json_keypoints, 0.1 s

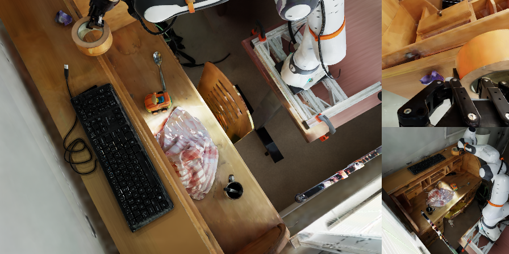R 747 -344 488, 52 -21 -83, 37 93 0, 26. Camera 759 337 1335, -15 -25 -96, -88 47 1
{"arm": {"points": [684.5, -319.2, 586.9, 738.9, -365.6, 487.8, 755.9, -323.1, 487.9]}}

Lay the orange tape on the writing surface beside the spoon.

{"arm": {"points": [672.2, -319.5, 587.3, 730.9, -353.9, 488.0, 738.3, -335.4, 488.0]}}
